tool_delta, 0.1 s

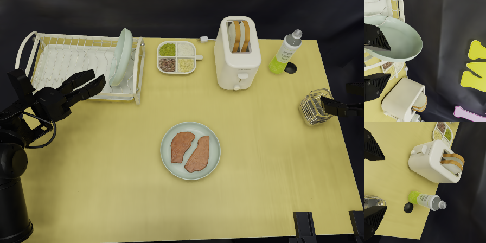R 434 611 342, -26 72 64, 89 -7 44, 80. L -227 651 407, 59 30 75, 80 -27 -53, 41. Camera 876, 3 92 39, 100 -3 0

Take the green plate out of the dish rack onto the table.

R504530509501488496501 L497484527484496494499
